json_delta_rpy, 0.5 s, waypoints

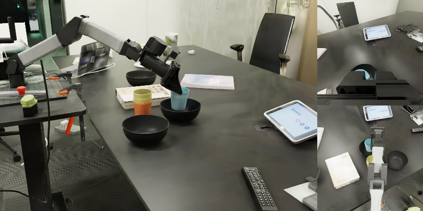R 636 -256 133, 82 -22 -53, -31 -95 -9, 2. Camera 246 -1440 556, 23 90 -36, 97 -25 0

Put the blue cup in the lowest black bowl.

{"arm": {"position": {"x": 6.3, "y": -2.3, "z": -35.8}, "rotation": {"roll": -0.5, "pitch": -1.6, "yaw": -0.8}, "grip": 0.00}}
